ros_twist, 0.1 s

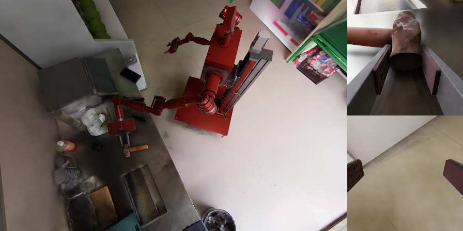R 604 -407 -343, 75 -1 -67, 2 -100 4, 94. L 455 742 15, -45 77 -45, 86 50 1, 33. Base. Camera 102 827 1059, 12 -34 -93, -95 -32 0

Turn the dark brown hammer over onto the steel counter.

right_twist: {linear: {x: 0.000, y: 0.000, z: 0.000}, angular: {x: 0.00, y: 0.00, z: 0.00}}
right_gripper: {position: 0.094}
left_twist: {linear: {x: -0.002, y: 0.003, z: 0.029}, angular: {x: 0.00, y: 0.00, z: 0.00}}
left_gripper: {position: 0.000}
cmd_vel: {linear: {x: 0.000, y: 0.000}, angular: {z: 0.00}}
